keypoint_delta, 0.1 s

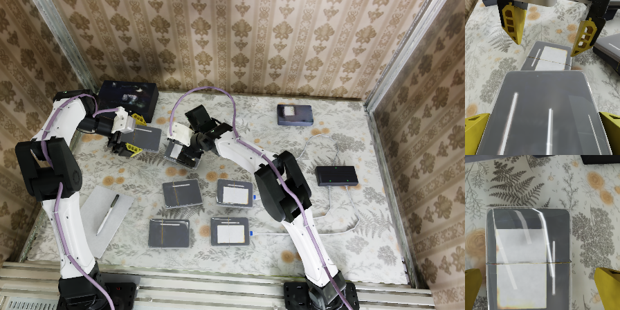R -147 803 535, -55 77 34, 29 -21 93, 93. L -287 750 535, 82 57 6, -4 15 -99, 83. Camera 884, 1 85 53, 100 -1 0

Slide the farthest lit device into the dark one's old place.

R499505497500501493502501502 L500500500501494540498507460
